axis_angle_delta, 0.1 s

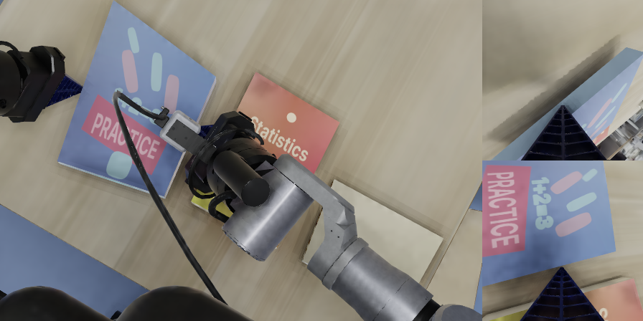R 347 165 42, 24 61 -75, 97 -11 23, 0. L 314 360 47, 43 -29 -85, 86 -17 49, 0. Camera 159 -9 1161, 16 9 -98, 49 -87 0

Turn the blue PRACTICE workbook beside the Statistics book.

right position: 0.3 1.8 1.1; rotation: 0.75 0.07 -0.65 4.6
left position: 2.6 -0.9 0.2; rotation: -0.29 -0.03 -0.96 5.2
